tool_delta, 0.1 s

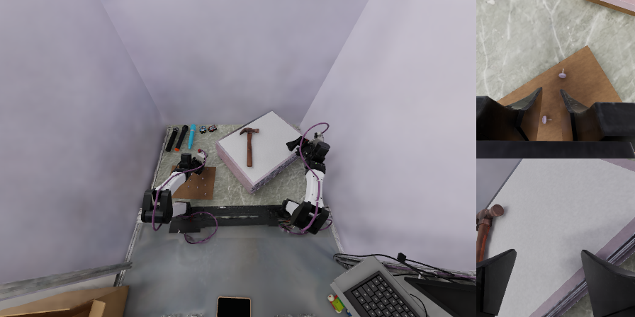R 357 725 520, -18 33 93, 85 52 -2, 87. L -225 919 465, 40 67 63, 82 4 -57, 23. Camera 977, 2 86 51, 100 -3 0

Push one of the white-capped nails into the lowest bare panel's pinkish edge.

R500500500500500500500 L483511513494496498498
